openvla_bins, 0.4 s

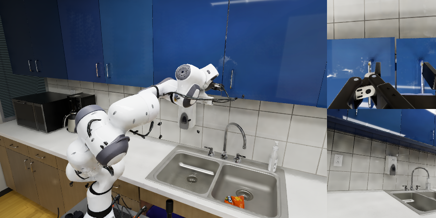R 279 -111 1086, 59 11 80, -78 -19 60, 65. Camera 837, 0 -96 -29

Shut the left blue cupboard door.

123 128 119 128 127 128 254
